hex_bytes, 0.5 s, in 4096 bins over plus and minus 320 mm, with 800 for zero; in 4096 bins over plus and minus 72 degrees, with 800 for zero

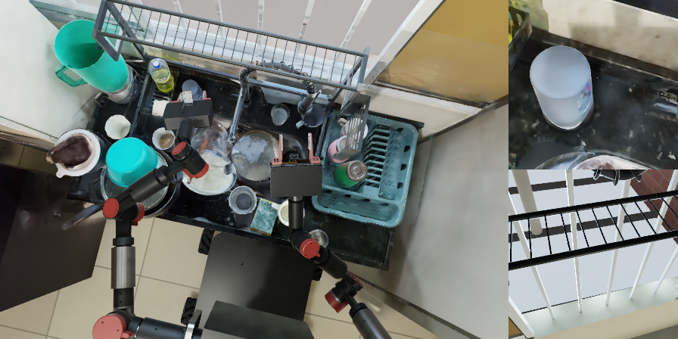R 109 994 202, -4 -45 89, -100 2 -4, 70. L -200 1188 383, -2 69 73, 100 -5 7, 70. Camera 1422, 0 99 12, 100 0 0

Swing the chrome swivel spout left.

80080080080080080000082A83677F7D6809801000
